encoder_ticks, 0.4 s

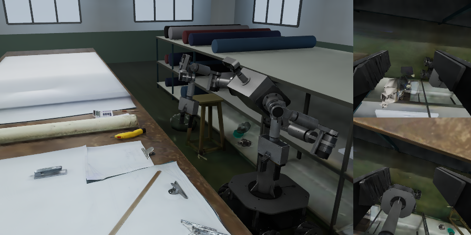R joints 67 82 -11 -61 100 89 58, 654 -26 109, 16 6 -98, 32 -95 -1, 72. L joints -32 -29 -41 -109 -103 112 -30, 496 662 105, 1 0 -100, 16 -99 0, 72. Base. Camera 1279 1707 825, -29 -89 -34, -95 31 0
2812,2985,1927,1358,3187,3063,2711,72,1683,1722,1583,811,871,3317,1710,72,0,0,2048

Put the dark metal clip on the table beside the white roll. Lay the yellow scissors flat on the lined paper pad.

2812,2985,1927,1358,3187,3063,2711,72,1683,1722,1583,812,871,3317,1710,72,19,-6,2048
